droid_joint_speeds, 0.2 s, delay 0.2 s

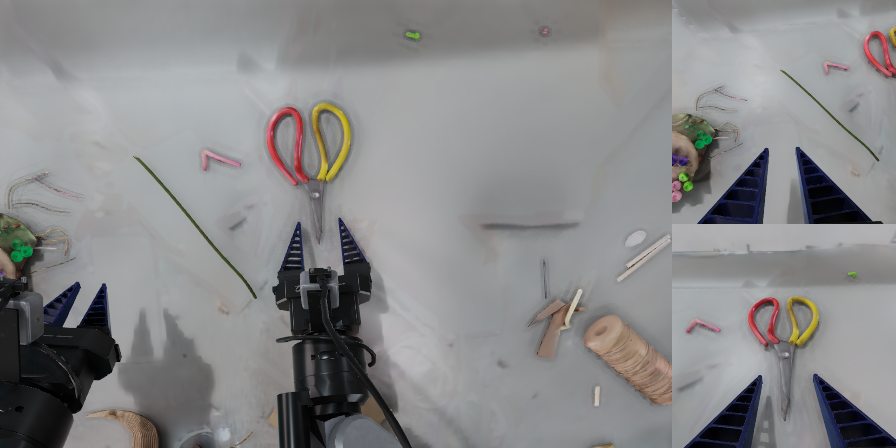R joints -24 -5 43 -87 34 55 -32, 489 -1 30, 87 8 -48, 10 -100 0, 54. L joints -21 52 -10 -126 38 87 54, 430 265 141, 57 -4 -82, -7 -100 0, 29. Camera 571 -5 762, -11 -2 -99, 0 -100 2

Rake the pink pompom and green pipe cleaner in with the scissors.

[-0.19, -0.20, 0.29, 0.06, -0.10, 0.12, 0.39, 0.48, 0.00, 0.00, 0.00, 0.00, 0.00, 0.00, 0.00, 0.71]
